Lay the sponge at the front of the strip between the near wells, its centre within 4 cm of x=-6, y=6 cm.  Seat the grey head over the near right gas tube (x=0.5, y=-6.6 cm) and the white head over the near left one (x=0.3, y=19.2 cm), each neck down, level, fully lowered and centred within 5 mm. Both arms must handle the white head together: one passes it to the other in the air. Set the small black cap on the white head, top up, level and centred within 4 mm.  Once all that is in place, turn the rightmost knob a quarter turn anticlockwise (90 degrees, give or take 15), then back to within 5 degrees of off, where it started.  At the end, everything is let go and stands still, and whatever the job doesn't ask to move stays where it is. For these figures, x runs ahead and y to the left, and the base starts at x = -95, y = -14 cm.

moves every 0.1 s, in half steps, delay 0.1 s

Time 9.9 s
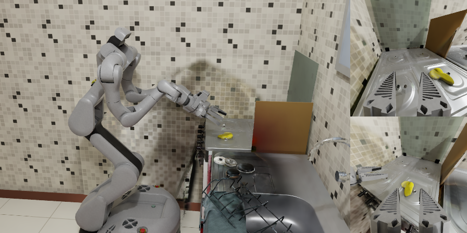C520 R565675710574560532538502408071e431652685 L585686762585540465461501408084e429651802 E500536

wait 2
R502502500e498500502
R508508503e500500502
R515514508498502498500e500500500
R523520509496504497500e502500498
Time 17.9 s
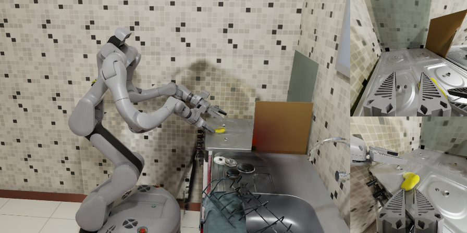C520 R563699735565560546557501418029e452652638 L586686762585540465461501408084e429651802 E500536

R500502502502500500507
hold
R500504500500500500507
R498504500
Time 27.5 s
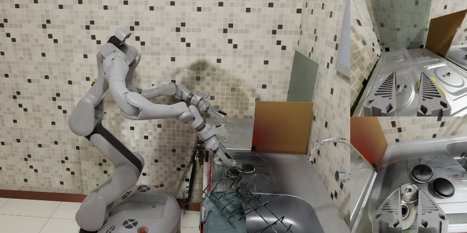C520 R577702633566575496482510402059e452620594 L585686762585540465461501408084e429651802 E500536

R502488500500500500495
R502474500500500500505
R504456516500490496500
R506444530497480490500
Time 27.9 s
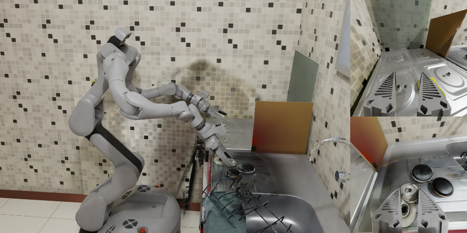C520 R577700634566575496483510402059e451619593 L585686762585540465461501408084e429651802 E500536

R502444546496472486500
R497446557496466484500
R494450561496464484500
R489454560494464485500
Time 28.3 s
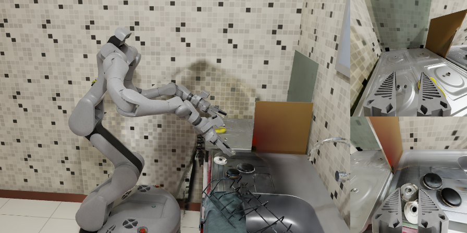C520 R576690645572569509505509400059e448616590 L585686762585540465461501408084e429651802 E500536

R489456560494466487500
R487460558496466486500
R492466547497472488500
R492474533497480492500
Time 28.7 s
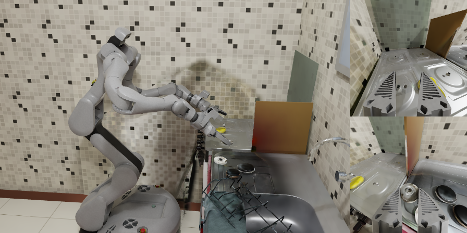C520 R574681657575561526530504405059e445613588 L585686762585540465461501408084e429651802 E500536

R496484519498488496500
R498494502
hold
hold
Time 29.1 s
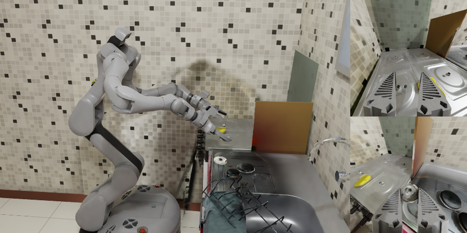C520 R573679661574560530536502407059e444612587 L585686762585540465461501408084e429651802 E500536

hold
hold
hold
hold
hold
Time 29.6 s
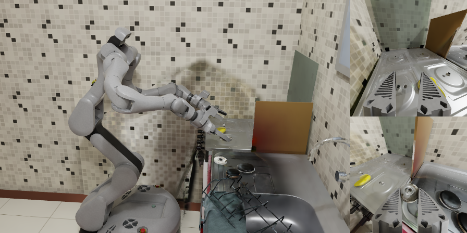C520 R573679661574560530537502407059e444612588 L585686762585540465461501408084e429651802 E500536

hold
R505504511e509508505
R517518542502496498500e526524517
R530534583506492497500e549542534
R537540622507488495500e565554550
R537538653507484493500e575558565
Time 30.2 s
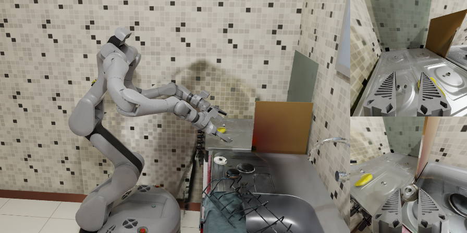C520 R576685671573559534540502409059e450617592 L585686762585540465461501408084e429651802 E500536

R531536667505482493500e576554575
R522528662503482494500e570546576
R513516639503484494500e555534566
R507506592503490494500e534520544
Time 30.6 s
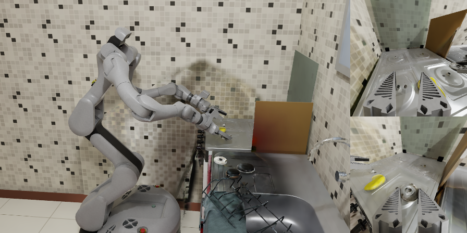C520 R581693701570556544552502414059e463626605 L585686762585540465461501408084e429651802 E500536

R505498542e515508520
R505494511
R506496501
R506496501
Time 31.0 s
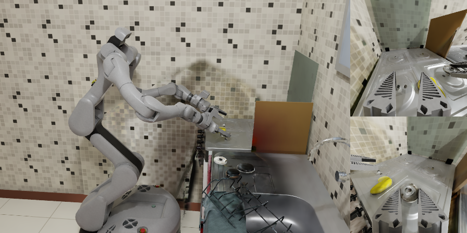C520 R581694709570554547555502416059e466629609 L585686762585540465461501408084e429651802 E500536

R506496501
R506496499
R504498500
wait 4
R498502498
R498504498
R496506497
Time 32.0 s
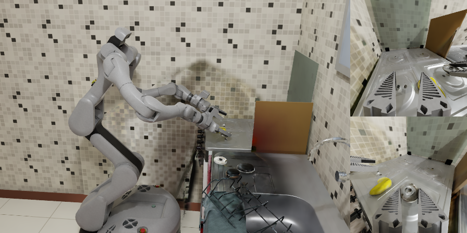C520 R582693709571553547554502416059e466629609 L585686762585540465461501408084e429651802 E500536

R494508497
R492510497
R492510499
R492512499
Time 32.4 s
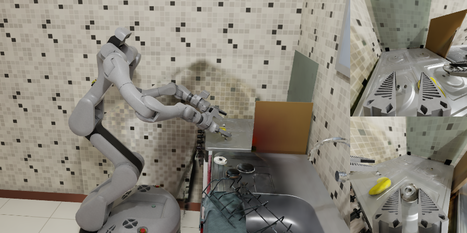C520 R582693708571553546554501416059e466629609 L585686762585540465461501408084e429651802 E500536

R492512501
R494514501
R496514500
R494512503
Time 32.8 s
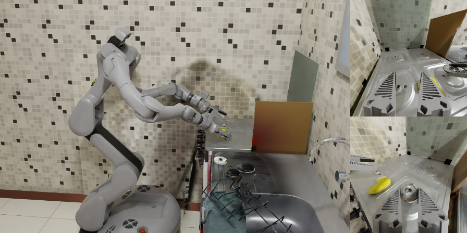C520 R582694708571553546554501416059e465629609 L585686762585540465461501408084e429651802 E500536

R492512503
R492512503
R492510503
R494508503
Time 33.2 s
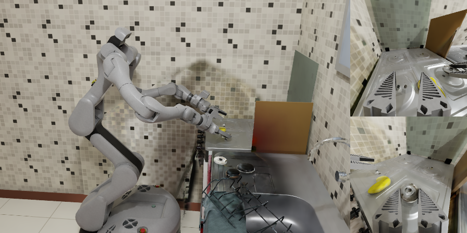C520 R582695708571553546554501416059e465629609 L585686762585540465461501408084e429651802 E500536

R494508503
R494508503
R494508503
R496506500
R498504500
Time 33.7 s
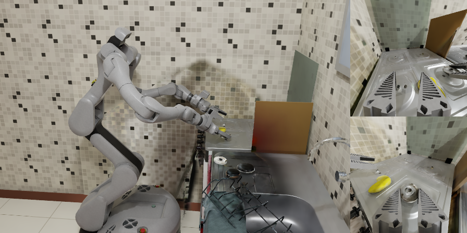C520 R581696708571553546554502416059e465629609 L585686762585540465461501408084e429651802 E500536

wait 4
R502502500
R502506500
R500508500
R500508500
R500506500
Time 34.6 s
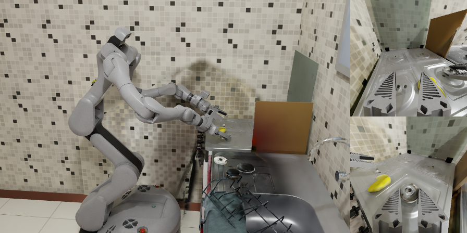C520 R581697708571554546554502416059e465630610 L585686762585540465461501408084e429651802 E500536

R500506502
R500506502
R500506500
R500506500
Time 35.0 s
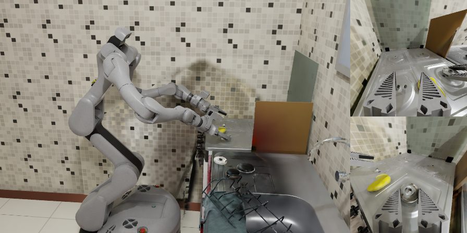C520 R581698708571554546554502416059e465630610 L585686762585540465461501408084e429651802 E500536

R500506500
R500506502
R500508502
R500508500
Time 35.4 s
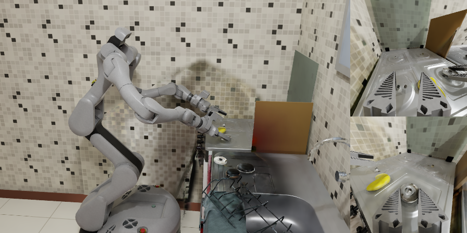C520 R581699708571553546554502416059e465631610 L585686762585540465461501408084e429651802 E500536

R500506500
R498506500
R498506502
R498506500
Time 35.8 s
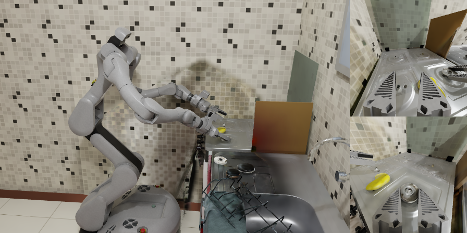C520 R581700708571553546554502416059e465631610 L585686762585540465461501408084e429651802 E500536

R498504500
hold
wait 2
R498502500500500502526
R498502500500500502526
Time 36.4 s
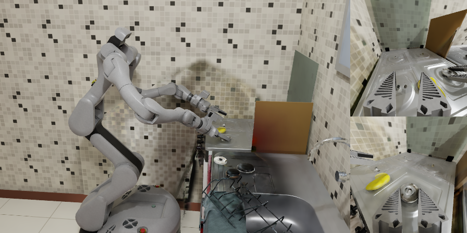C520 R581700708571553547554502416064e465631611 L585686762585540465461501408084e429651802 E500536

R500502500498500500516
hold
hold
hold
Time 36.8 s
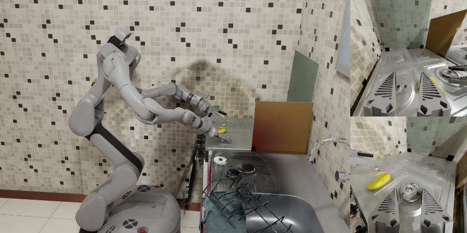C520 R581701709570554546554502416085e465631611 L585686762585540465461501408084e429651802 E500536

hold
R502482500
R502468498
R504448469499504506500
R505432443495508511500
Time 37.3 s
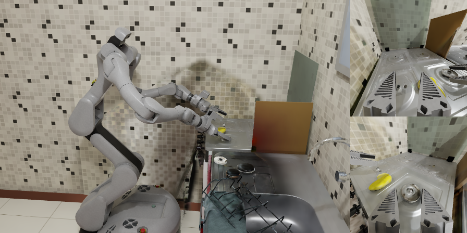C520 R580697708569555546554502416085e465629609 L585686762585540465461501408084e429651802 E500536

R506426419492510513500
R503428409490510515500
R506426403488510514500
R506426403488512514500
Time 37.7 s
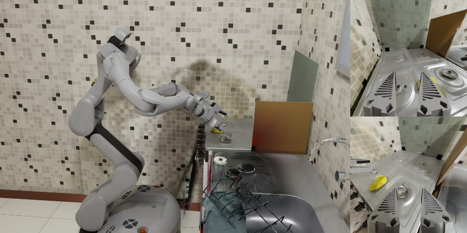C520 R579685694565565539548504413085e467619602 L585686762585540465461501408084e429651802 E500536

R504426403488512516500
R504424403490510515500
R508436418491510511500
R510450434493508507500
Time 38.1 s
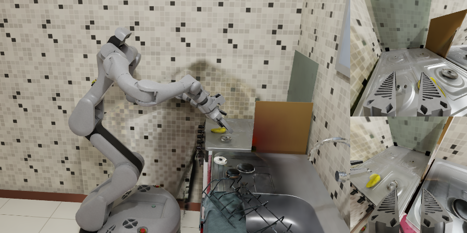C520 R577672676559575529542503409085e470607598 L585686762585540465461501408084e429651802 E500536

R508472467
R510486485
R505494495
R504494498
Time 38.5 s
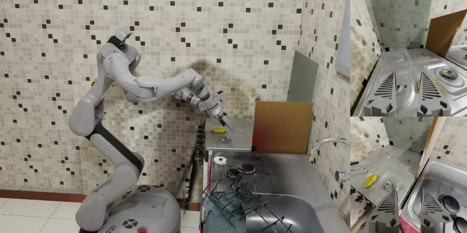C520 R578668670558578526540501408085e471603597 L585686762585540465461501408084e429651802 E500536

R504496498
R504496498
R504496498
hold
hold
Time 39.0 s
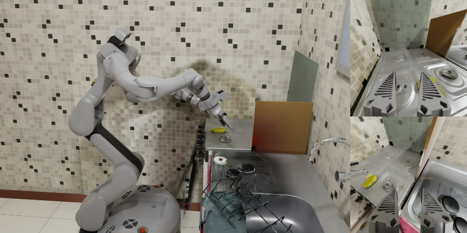C520 R578667670558577526539502408085e471603597 L585686762585540465461501408084e429651802 E500536

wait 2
R494520481499504506500e500502500
R477568430495516521500e498502500
R453618379491528537500e498504498
R430632356490532546500e496506500
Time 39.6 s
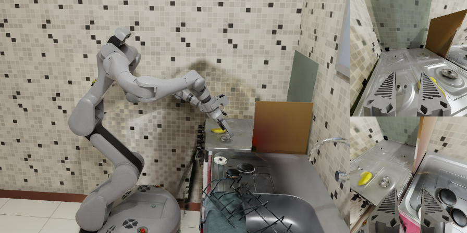C520 R575676661551584520532504405085e471604597 L585686762585540465461501408084e429651802 E500536

R427610368491528541500e498506500
R445572412493518527500e498504500
R475530465498508512500e500502500
R493510493
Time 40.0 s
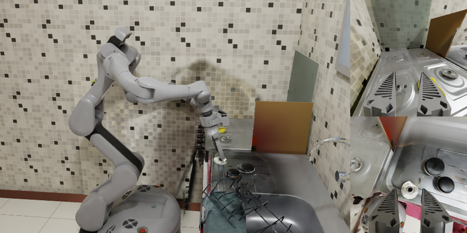C520 R564694639532594509514504401085e470604596 L585686762585540465461501408084e429651802 E500536

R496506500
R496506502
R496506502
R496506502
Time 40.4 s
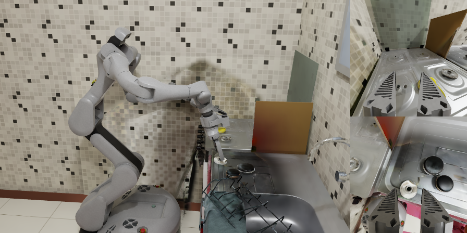C520 R563695638532594509514505401085e470604597 L585686762585540465461501408084e429651802 E500536

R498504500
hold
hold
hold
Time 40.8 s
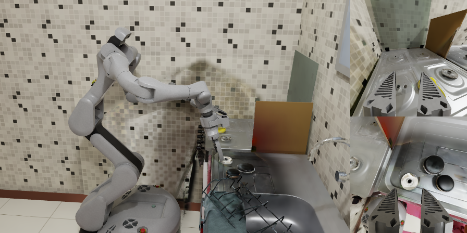C520 R563695638531595509514504401085e470604597 L585686762585540465461501408084e429651802 E500536

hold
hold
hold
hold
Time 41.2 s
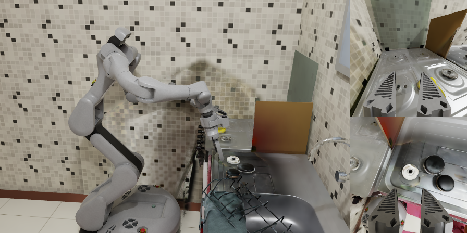C520 R563695639531595509514505401085e470604597 L585686762585540465461501408084e429651802 E500536

R512500501
R525498503
R529496504
R529498504500498498500
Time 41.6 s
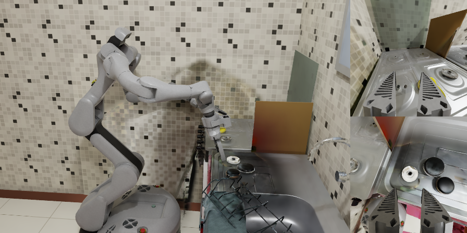C520 R566695639531595509514505401085e473604598 L585686762585540465461501408084e429651802 E500536

R527498505
R525498505500498498500
R523498505500498496500
R521500503
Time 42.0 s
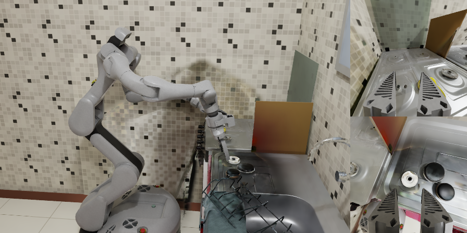C520 R571695639532594509515504401085e476604601 L585686762585540465461501408084e429651802 E500536

R521500503500498498500
R519498504e513488504
R515500504500498498500e508486503
R527490503
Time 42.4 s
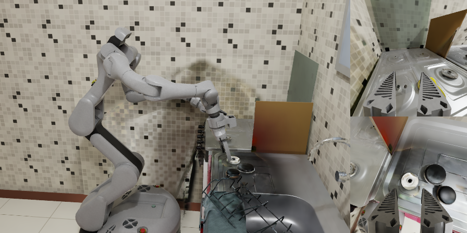C520 R573696640532594509517503402085e478604603 L585686762585540465461501408084e429651802 E500536

R522492501
R516496502500500498500
R512500502500498498500
R510500503
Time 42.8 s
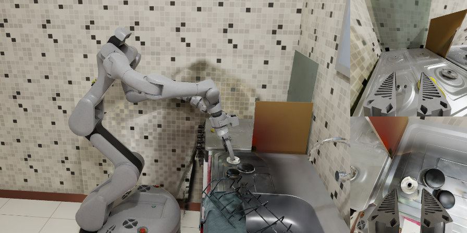C520 R577695640534594509518503402085e479602604 L585686762585540465461501408084e429651802 E500536

R508500501500498498500
R508500501
R506502503
R508502503500498498500
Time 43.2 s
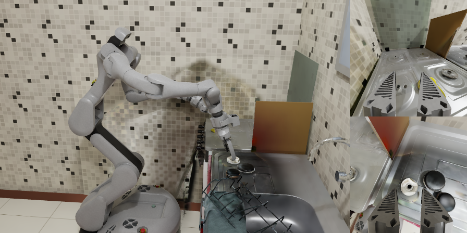C520 R578695640535593509519502402085e480602604 L585686762585540465461501408084e429651802 E500536

R508500501
R506500501
R508500501500500498500
R508500501e500492496
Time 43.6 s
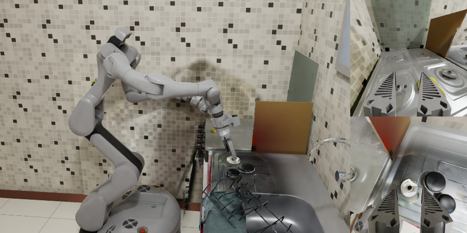C520 R579695640535593509520502402085e480602605 L585686762585540465461501408084e429651802 E500536

R508500503e500490496
R517492506501500496500
R515494504
R510498503
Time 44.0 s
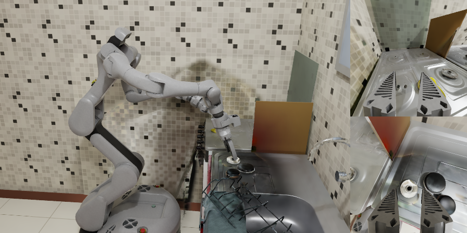C520 R580695640536593509521501402085e481601604 L585686762585540465461501408084e429651802 E500536

R510498503500498496500
R508498501
R504500501
R504500501
